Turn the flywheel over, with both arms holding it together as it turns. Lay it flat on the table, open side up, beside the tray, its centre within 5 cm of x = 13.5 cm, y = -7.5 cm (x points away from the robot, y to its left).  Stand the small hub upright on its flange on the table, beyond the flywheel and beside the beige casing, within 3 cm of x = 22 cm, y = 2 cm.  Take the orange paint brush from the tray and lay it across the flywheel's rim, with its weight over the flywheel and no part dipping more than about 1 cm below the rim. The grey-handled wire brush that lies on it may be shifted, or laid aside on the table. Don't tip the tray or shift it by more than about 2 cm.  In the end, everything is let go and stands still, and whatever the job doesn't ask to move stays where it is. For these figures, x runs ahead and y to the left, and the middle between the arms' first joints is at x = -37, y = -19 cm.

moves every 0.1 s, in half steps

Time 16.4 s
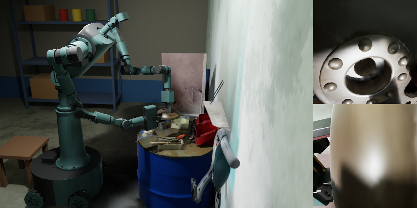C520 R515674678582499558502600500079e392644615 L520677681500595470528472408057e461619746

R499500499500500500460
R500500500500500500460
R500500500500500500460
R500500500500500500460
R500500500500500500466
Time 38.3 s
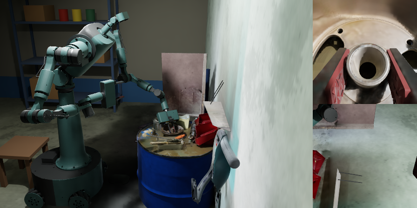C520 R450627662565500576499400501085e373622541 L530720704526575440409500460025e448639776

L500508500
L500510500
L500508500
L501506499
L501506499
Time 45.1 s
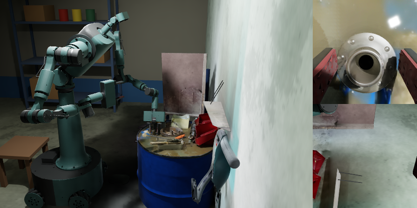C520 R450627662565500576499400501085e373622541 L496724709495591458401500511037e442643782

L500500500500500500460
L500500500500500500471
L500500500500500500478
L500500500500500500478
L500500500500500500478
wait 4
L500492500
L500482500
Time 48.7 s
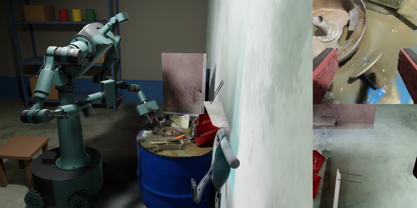C520 R450627662565500576499400501085e373622541 L498706714546570446417513446044e398647783

L478516504482474487500
L480516504482474487500
L483514504482474487500
L485514502484474488500
L492508500491484492500
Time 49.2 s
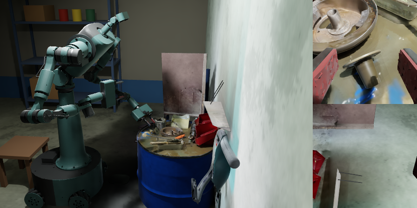C520 R450627662565500576499400501085e373622541 L493709715566555449434512426044e382641774

L494508503491486492500
L494510503487482491500
L493510502488484492500
L494512500491486492500
L496510502491484492500
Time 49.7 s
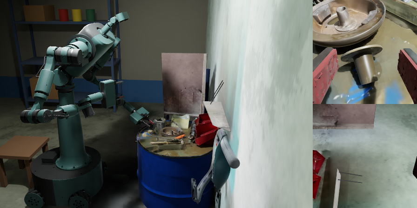C520 R450627662565500576499400501085e373622541 L492712715577545455446510416044e379639768

L496510502490486493500
L499508501491488495500
L499506501497494497500
L500504500496494496500
L499506501494492495500
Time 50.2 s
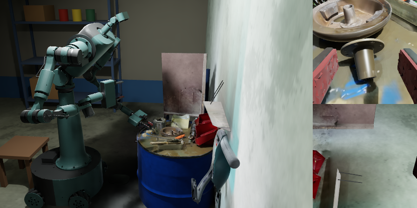C520 R450627662565500576499400501085e373622541 L491714716583539460454506411044e380638765

L499506501496492496500
L500506500496492496500
L500506500494492495500
L501506501496492496500
L501504501497494497500
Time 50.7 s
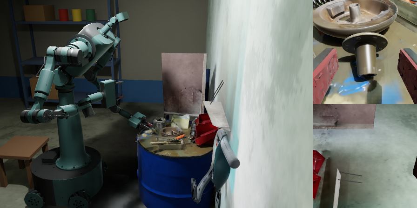C520 R450627662565500576499400501085e373622541 L491716716587534465461504408044e383638763

L500504500496494496500
L500506500496492496500
L501506501496492496500
L501504501494494495500
L501504501496494496500
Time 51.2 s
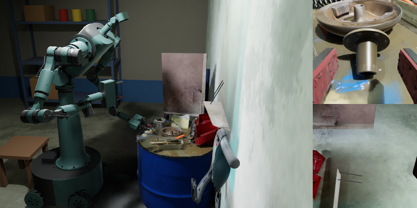C520 R450627662565500576499400501085e373622541 L491718716591529469467502406044e386639762

L501504501497494497500
hold
hold
hold
hold
L501502499
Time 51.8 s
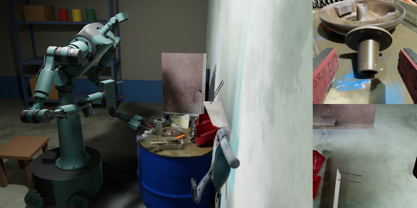C520 R450627662565500576499400501085e373622541 L491718716591528470469501405044e388640761

L504504498
L506504500
L506504497
L506506497
L506506500
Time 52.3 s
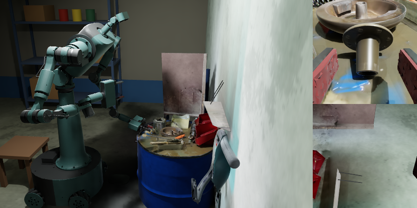C520 R450627662565500576499400501085e373622541 L492719716591528470469501405044e390640761

L506504500
L506504497
L504504498
L503504500
L504504498
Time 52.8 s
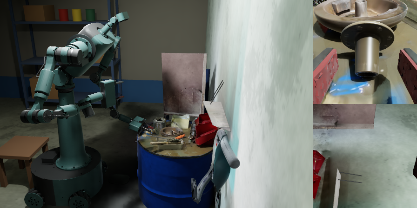C520 R450627662565500576499400501085e373622541 L493721715591528470469500405044e392641761

L507504498
L507504498
L506504500
L506504500
L507504498
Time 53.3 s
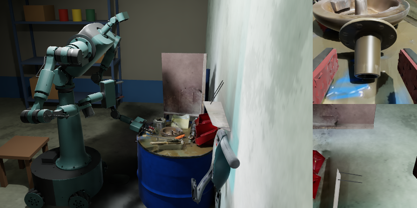C520 R450627662565500576499400501085e373622541 L495722715591528470469500405044e395641761

L504506498
L504504498
L504504498
L506504500
L506504500
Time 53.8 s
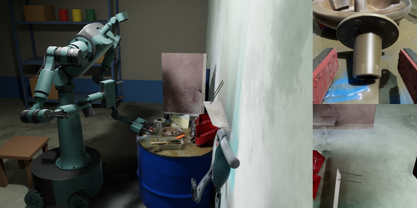C520 R450627662565500576499400501085e373622541 L496723714591528470469500405044e398642761

L504504498
L507504498
L507504498
L506506500
L506506500
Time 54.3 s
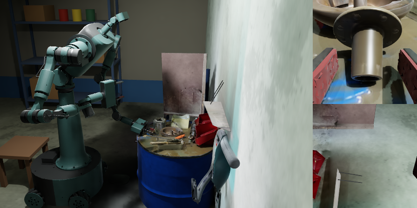C520 R450627662565500576499400501085e373622541 L497724714591528470469500405044e401642761

L504502498
hold
hold
hold
hold
L500500500500500500460
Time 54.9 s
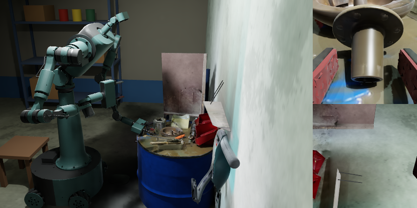C520 R450627662565500576499400501085e373622541 L497725714591528471469501405037e402642761

L500500500500500500460
L500500500500500500471
L500500500499500501479
L500500500500500500479
L500500500500500500479
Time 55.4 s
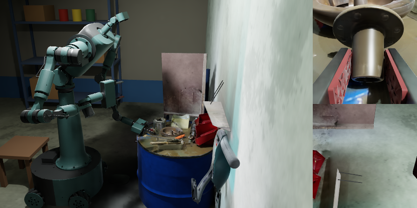C520 R450627662565500576499400501085e373622541 L497725714591528471469501405023e401642761

hold
hold
hold
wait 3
L500488500501500501490
L500476500502500504490
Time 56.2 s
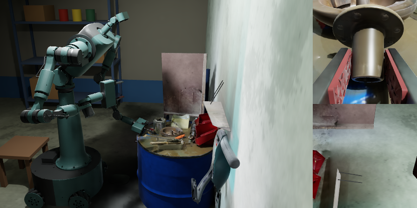C520 R450627662565500576499400501085e373622541 L498723715591529471470500405023e398641759

L499462499503502511490
L500452500505502515490
L506442500505500521490
L511434499507500525490
L504464498505500515490
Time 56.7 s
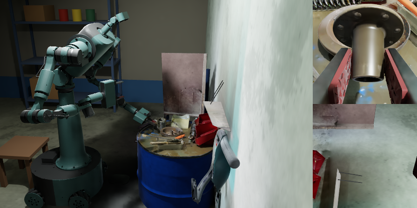C520 R450627662565500576499400501085e373622541 L501708714585544472468501405023e383631748

L500492503
hold
hold
hold
hold
L506498497497500500490e504502501
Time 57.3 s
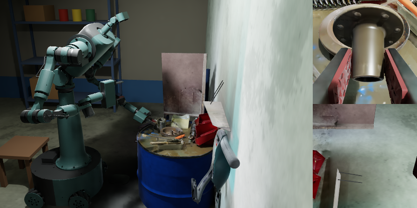C520 R450627662565500576499400501085e373622541 L500708714585545472469500405023e383631747

L522492490494504500490e515512511
L546484485490508499490e528526523
L564476483486512501490e543536533
L576470485486514504490e556540543
L583466492489514503490e568542550
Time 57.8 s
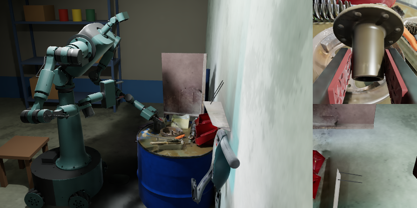C520 R450627662565500576499400501085e373622541 L515703710580543459461488409023e393638754

L589464503494512503490e576540556
L591462513496508507490e583534554
L589462521499504507490e583526551
L585462528500500506490e580518548
L574466532503500506490e570512542
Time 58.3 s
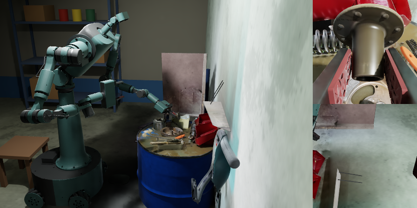C520 R450627662565500576499400501085e373622541 L538693715576547455458483411023e412645767

L555472528503498506490e554506530
L532482518e529502518
L513492506e510500507
hold
hold
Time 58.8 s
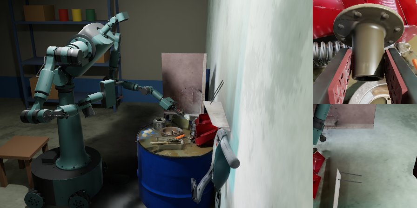C520 R450627662565500576499400501085e373622541 L544690718575549456459483411023e419646771

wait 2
Le498500496
L500502500497498503490e500500497
L503504500493494505490e503500500
L504508501490492508490e506500500
L504508501488492511490e507498498
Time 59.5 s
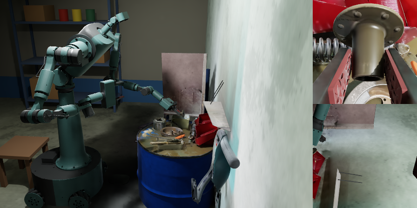C520 R450627662565500576499400501085e373622541 L544691718575550456463476410023e420646771

L504510501485490513490e510498498
L506512503482486516490e510498498
L507512504478484518490e513498498
L507514504477482520490e513498498
L507514504476482521490e515498498
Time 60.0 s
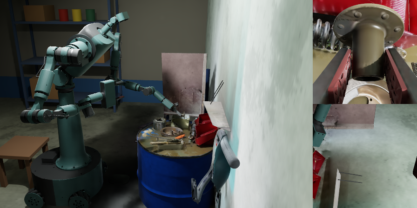C520 R450627662565500576499400501085e373622541 L546695719572554457482454413023e423645771

L507516504474480523490e515498498
L509516502473476524490e518496498
L510516504472476525490e518496498
L509516505470474527490e518496498
L509516505469472528490e518496498
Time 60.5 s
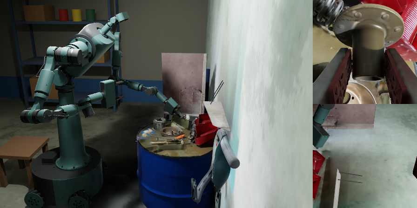C520 R450627662565500576499400501085e373622541 L548699720569559458516432429023e428645770

L507518504469472528490e521494498
L509518505469470528490e521494498
L509516505469468528490e521494498
L507516504467468530490e521494498
L507516504467468530490e521494498
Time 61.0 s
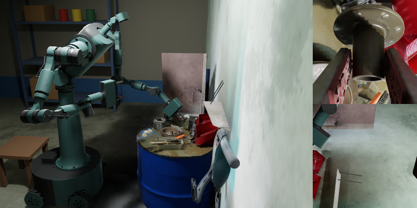C520 R450627662565500576499400501085e373622541 L550704721564565459553424462023e434643770

L509514505469466528490e521494498
L507514504470464530490e521492498
L506514505470464530490e521492498
L504512504472466528490e520492496
L504512504472466528490e520492496
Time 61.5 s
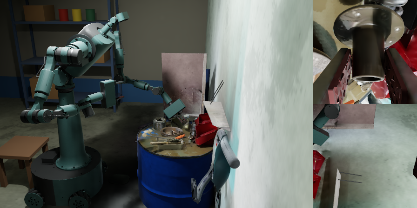C520 R450627662565500576499400501085e373622541 L551708723558571461579439506023e440641770

L506510503472466528490e520492499
L506510503473466527490e518492498
L503510503474466525490e515492498
L503508503476468524490e515494498
L503506503479470524490e515492498
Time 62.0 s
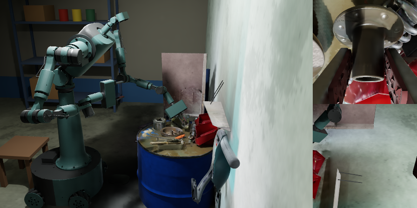C520 R450627662565500576499400501085e373622541 L553711724553575461582465545023e445639769

L501506501480470522490e515492498
L501506501481472521490e513494498
L500506500483474519490e513494498
L501504499484476518490e510494498
L501504499487480515490e510494498
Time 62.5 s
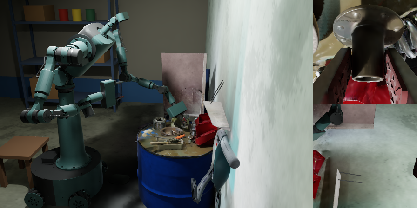C520 R450627662565500576499400501085e373622541 L553712725549578461572488568023e448637769

L500502500488482513490e507496498
L500502500489484512490e506496500
L500502500492488509490e504498498
L499502499495492506490e501498499
L499500499497496503490e501500499
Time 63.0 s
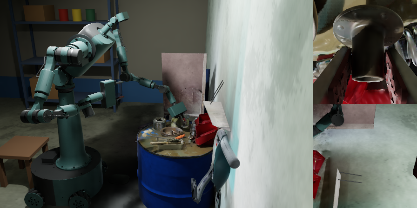C520 R450627662565500576499400501085e373622541 L553713725548579461564499577023e450636769

Le500500500
hold
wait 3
L499504499
L499506499
L500506500
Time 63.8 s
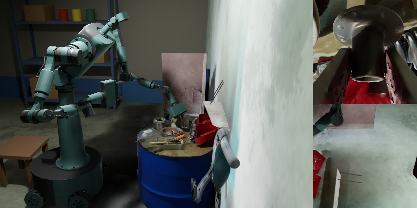C520 R450627662565500576499400501085e373622541 L553714725547579461564500577023e450636768

L501506499e501488469
L501506499e501486463
L501506499
L501506499
L500506500
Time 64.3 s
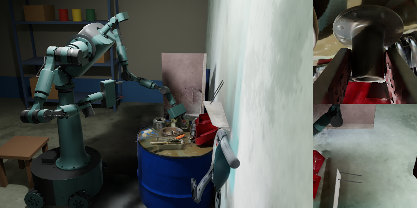C520 R450627662565500576499400501085e373622541 L553716725547579461564500577023e450634764

L500506500
L500508500e502492486
L500508500e503492484
L501506499
L501506499
